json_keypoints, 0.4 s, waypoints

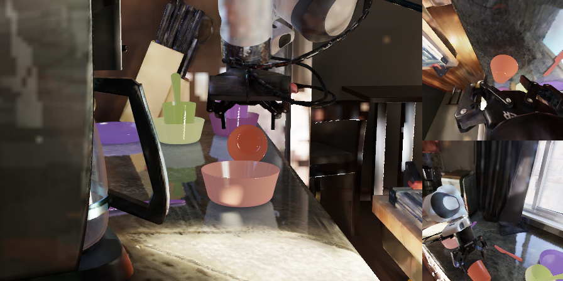R 383 -172 69, -7 -52 -85, 99 -13 0, 89. Camera 479 1007 271, -2 -98 -19, -100 2 0
{"arm": {"points": [391.3, -109.6, 171.2, 329.1, -165.4, 69.3, 437.0, -179.5, 69.3]}}

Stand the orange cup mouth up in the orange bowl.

{"arm": {"points": [391.5, -116.6, 127.0, 330.8, -174.2, 25.4, 438.6, -186.0, 25.5]}}
